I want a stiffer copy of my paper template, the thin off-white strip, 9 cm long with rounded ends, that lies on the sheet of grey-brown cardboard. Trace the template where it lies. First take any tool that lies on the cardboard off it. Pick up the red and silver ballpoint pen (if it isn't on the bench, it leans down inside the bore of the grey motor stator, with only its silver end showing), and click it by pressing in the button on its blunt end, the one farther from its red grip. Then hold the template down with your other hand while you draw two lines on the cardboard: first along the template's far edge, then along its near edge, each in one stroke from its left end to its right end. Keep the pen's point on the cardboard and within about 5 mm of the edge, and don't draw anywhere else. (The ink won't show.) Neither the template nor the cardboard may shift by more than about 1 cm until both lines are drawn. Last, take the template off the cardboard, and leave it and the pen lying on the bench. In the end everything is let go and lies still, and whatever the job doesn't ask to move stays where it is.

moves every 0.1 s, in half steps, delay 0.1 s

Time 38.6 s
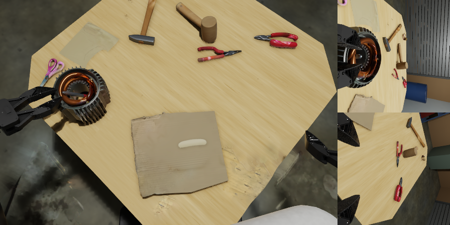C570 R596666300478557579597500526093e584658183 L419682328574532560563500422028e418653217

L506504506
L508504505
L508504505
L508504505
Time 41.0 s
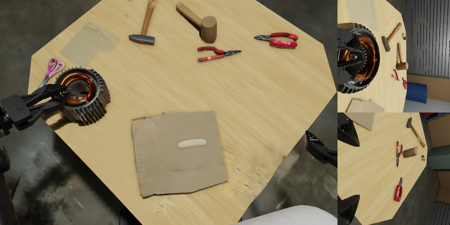C570 R596666300478557579597500526093e584658183 L424685333574531560563501422008e420653220

L500500500500500500492
L500500500500500500492
L500500500500500500492
R494500500502494494460 L498490498
R486502499505490490460 L498480496
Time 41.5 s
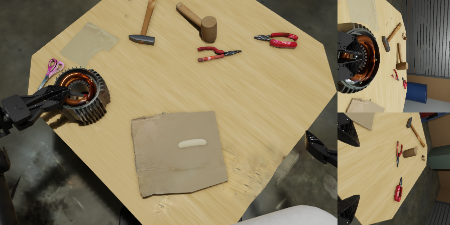C570 R596666301478556580596498528087e585657181 L424685333574531560563501422008e420653219

R474508496509478479460 L493456492
R461512493510470471470e536466435 L491438489
R451518491511462461484e559450428 L487420487
R443520488513456455492 L487410483
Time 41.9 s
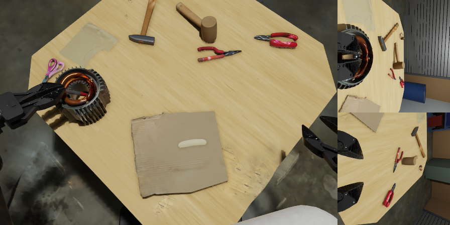C570 R588665301473553580585474545042e590652172 L423674331574531560563500422008e418653217

R439522488515454455500 L485406483
R441522488515454455500 L487408483
R443522488513456453500e575452489 L505418484500506506492
R441520490515454453500e577454505 L523428484499510508492
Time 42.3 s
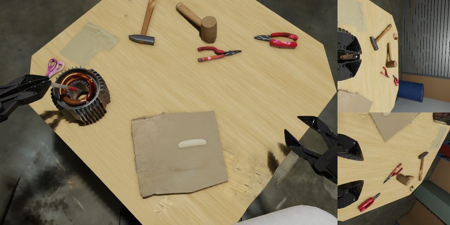C570 R577668300466554577552442563040e603643166 L422656327574532559562500422008e414650215

R437516490517452455500 L557448486497518512492
R441518492515454455500 L585464486495526516492
R441516492515454455500 L609478486493532521492e463468521
R442510496519454455500 L621486486492536525492e460460533
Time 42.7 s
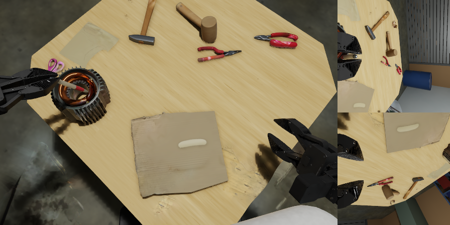C570 R564671299459557571505424564040e617635171 L437648325579542545549502413008e409646218

R442510496519454455500 L625500481490536525492
R439510494517454455500 L623504481492536523492
R440510496517454453500 L623516477492536523492
R440508498519452453500 L621524478492534523492
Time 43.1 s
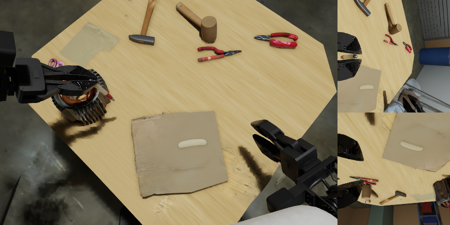C570 R552673298457563565458423548040e627631184 L462650321578558522526502403008e405640228

R440506498519452455500 L620532474491534521492
R442506498519454455500 L618534472491534521492e515474573
R442504500519454455500 L618536472491534521492e527474578
R442504502521454454500 L614538474491532521492
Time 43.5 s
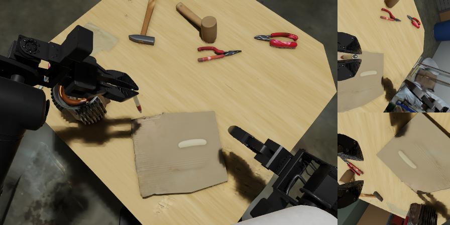C570 R541675296459570559422440517040e630633200 L486657316571570501503498400008e410635243

R442504506521456458500 L618538474491532521492
R440506506517458461500 L620538472491532521492
R449514518514468469500 L618536472491532521492
R454518525513476479500 L616536474491532519492e588464582
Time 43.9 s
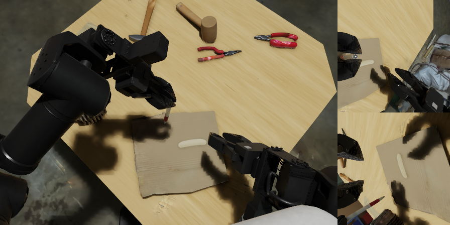C570 R530678297462574556408464485040e624638215 L509665311558579481482491402008e423631259

R468528526505488488500 L605532479491530517492e585460570
R474530526502496496500 L585530482493526519492
R485524521 L561522486495516512492
R489518513 L541514491497510508492
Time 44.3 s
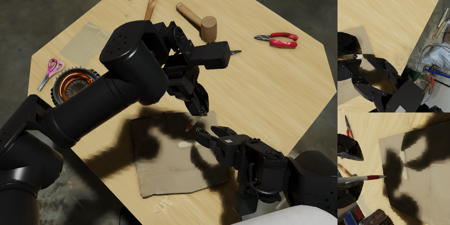C570 R525683302463574556407470479040e618642222 L528671307545583468466483407008e438626270

R495508508 L518506499498506504492e513478515
R496502500 L506500500e499482510
L494500504
L496502500
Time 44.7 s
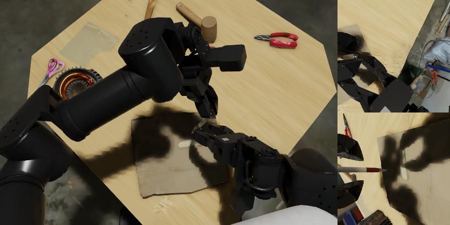C570 R524685303464574556407470479040e617643222 L530671307543584466464482409008e442623273

hold
hold
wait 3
R496508504
R494516506498498502500
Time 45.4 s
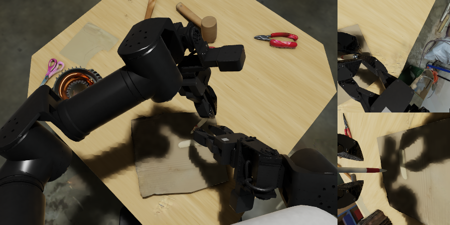C570 R523685303463574556407470479040e617644223 L530672307543584466464481409008e442623273

R491526511496498502491
R491530517496500502491
R489528515498500502493
R493524515
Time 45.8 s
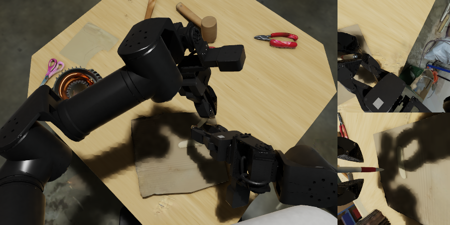C570 R521690306461574555408468478032e615645224 L530672307543584466464481409008e442623273

R495514508500500500469
R498506504500500500469
R500502502498500500480
R500502500498502500490
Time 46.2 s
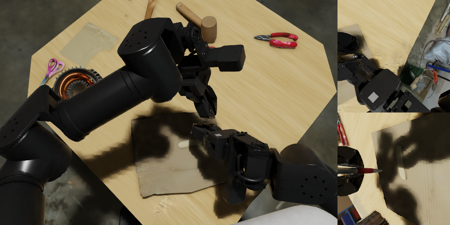C570 R520692307461575554408468478011e613646224 L530672307543584466464481408008e441623273

R500502502500502500490
R500500502500500500490
hold
hold
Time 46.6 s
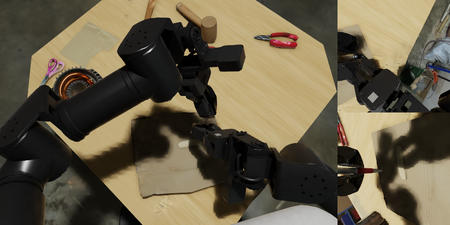C570 R520692307462575554408468479011e613646224 L530672307543584466464482408008e441623273

hold
hold
L502498500500500500520
L502498500500500500520
L500498500500500500516
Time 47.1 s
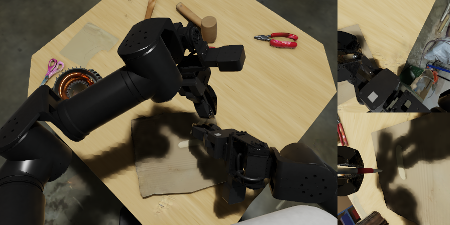C570 R521692307462575554408468479011e613646225 L530671307543584466464481409021e441623273

L500498502500498500506e490482507
L502492504e491476511
L497488508
L508478505500498496500
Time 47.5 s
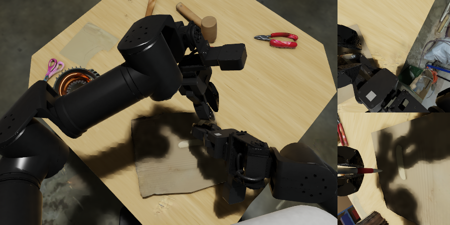C570 R521692307462575554408468478011e613646225 L530670307543584467465482408026e441621274

L514468505497496490500
L523474510492488468500
L527490514485480451500
L517508517478474445500
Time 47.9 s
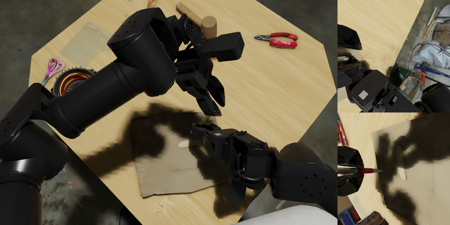C570 R521692307462575554408468478011e613646225 L535665309561571466467484407026e439626270

L517508521480474441500
L511508517483478453500
L507510512486482467500
L507500508493490482500
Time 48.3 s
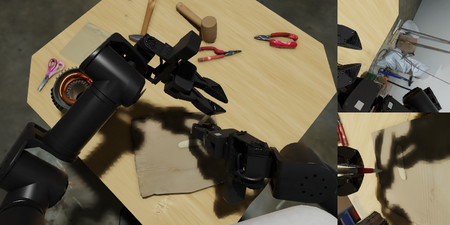C570 R521692307462575554408468479011e613646225 L538666312585543470475484405026e436638261

L504500502496496494500
L504494504
L504498502
L504498502
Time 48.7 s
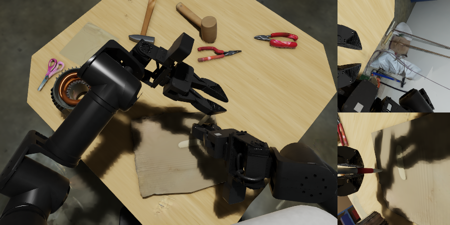C570 R521692307462575554408468479011e613646225 L538667312586541471476483405026e436640259

L504498502
hold
hold
hold
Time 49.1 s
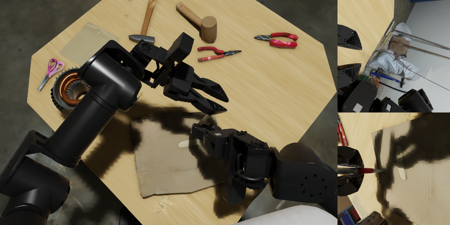C570 R521692307462575554408468479011e613646225 L538666312587540471476482405026e436640259

L500502500
L498506498
L496510498
L496510498
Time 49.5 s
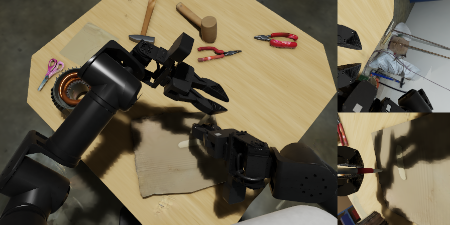C570 R521692307462575554408468479011e613646225 L538667312587540471476483404026e436640259

L494510498
L494512498
L494514498
L496510500
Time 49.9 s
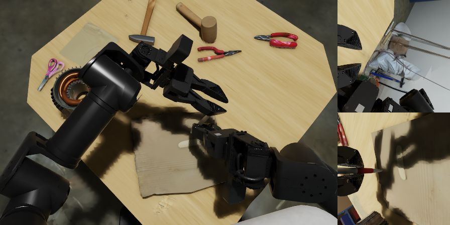C570 R521692307462575554408468479011e613646225 L538668312587540471476483404026e436640258

L494510500
L494512498
L494514498
L494512498
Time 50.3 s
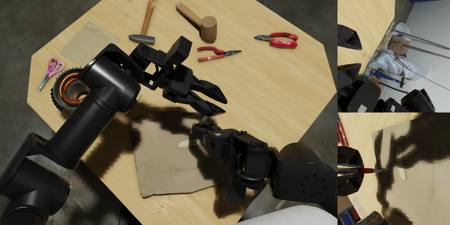C570 R521692307462575554408468478011e613646225 L538669312587540471476483404026e436641258

L494514498
L494516498
L492518499
L492516499
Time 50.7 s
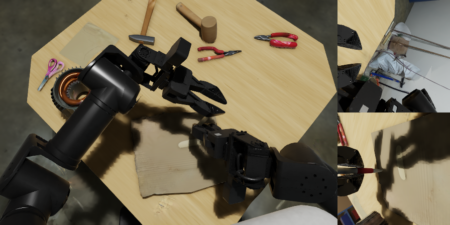C570 R521692307462575554408468478011e613646225 L538670312587539471476483404027e436641258

L500500500500500500500
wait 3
L500498500
L500492502
L492480507
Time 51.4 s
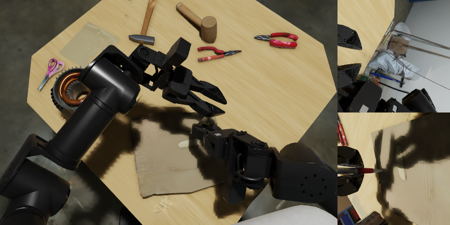C570 R521692307462575554408468478011e613646225 L538669312587539471476483404027e436640258

L485470509
L463464517
L449462518
R494510496499500508490 L440486508502488502500
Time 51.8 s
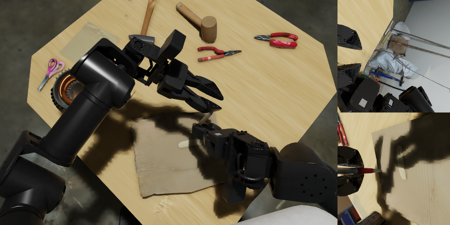C570 R521692307462575554408468479011e613646224 L531663314587539470475483405027e431639256

R485518493497500516490 L440508496504480504500
R487540489493502519490 L444548466503474508538
R485548487492502523490 L452572449503466510538
R487550487491502521490 L459590429503462510528e444548362
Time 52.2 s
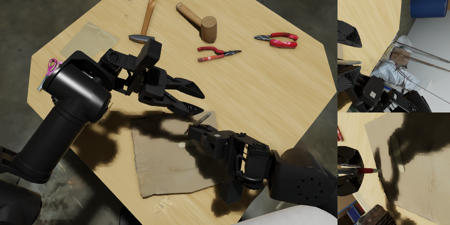C570 R516696306450569553414453479011e613647220 L521671311589544490497485401054e420643243

R491546489493502517490 L461596423505460510510e455542349
R495532492497500508490 L464596420503458508500
R502522494 L462598420501458510500
R502512496 L473596432501466508500
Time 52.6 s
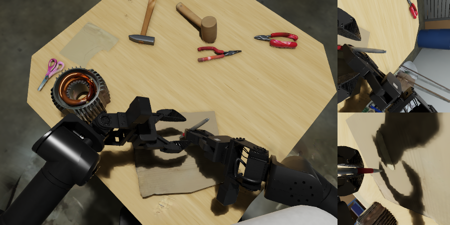C570 R515702306445566552418447480011e613648217 L513691297584551521529490405064e413649216

R500508496 L486592441500472506500
R500506496 L502582464500480504500
R500506496 L518572475498488502500
R502506496 L520554495500494502500e537522485
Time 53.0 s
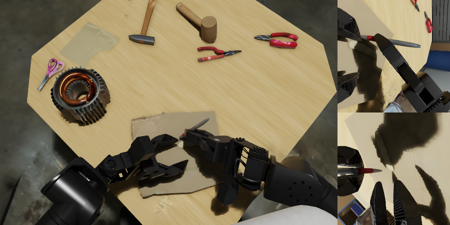C570 R515702306445566552418447480011e613648217 L512708291577554535545494411064e415651201

R500506496 L524538498e534520498
R500504498 L516520505
L510510505
L504502504
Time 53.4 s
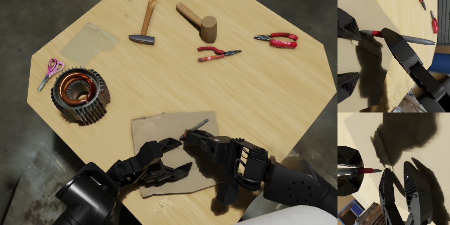C570 R515702305445566551417447481011e613648217 L515713291577554535545493411064e419654200

hold
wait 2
R502502496 L502500498
R502504494 L502502496
R502504494 L502506494
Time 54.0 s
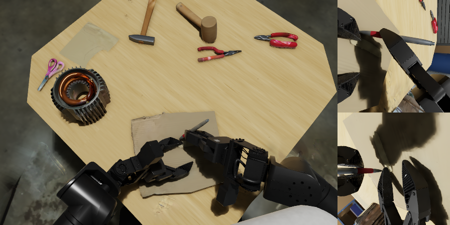C570 R515703305445567551417447481011e613648217 L516713291577553535545494411064e419654200

R504502494 L500508494
R504502494 L500510496
R504504494 L500510498
R502502496 L500510498
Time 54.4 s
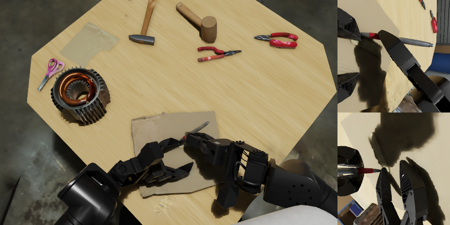C570 R515704303445566551417447481011e613648216 L516714291577553535545494411064e420654200

L498510496
L498508496
L496508496
L496508496
L498508496
L498508496
L498508496
R502502500 L498508496
R502502502 L498508496
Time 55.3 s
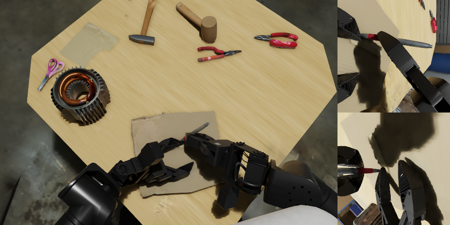C570 R515704303445566551418447481011e614648215 L516714291577553535545494411064e420654200

R502506502 L498508496
R502508500 L496508496
R502508500 L496508496
R502506502 L498508496
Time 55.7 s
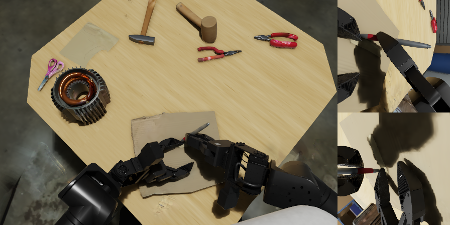C570 R515705303445566551418447480011e614648215 L516714291577553535545494411064e420654200

R502506502 L498508496
R502506502 L498508496
R502506502 L498508496
R502506500 L498508496
R502506500 L496508496
R502506500 L496508496
R502506500 L498508496
R502506500 L498508496
R502506500 L498508496
R502504500 L496508496
R502504500 L496508496
R502506500 L498508496
R502504500 L498508496
R504506502 L496508496
R504506504 L496508496
R510506505 L498508496
